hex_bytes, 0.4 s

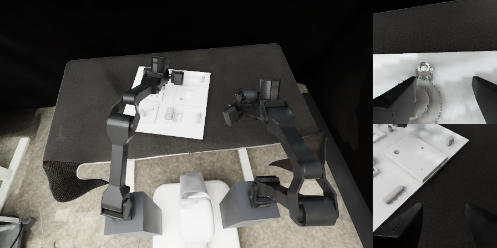R 172 675 463, -40 65 65, 85 0 52, 38. L -113 786 721, 15 59 79, 98 -1 -18, 51. Camera 841, -2 87 49, 100 2 0

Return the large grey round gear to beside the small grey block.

8008008008008008008C77D26D97F98218047F966F
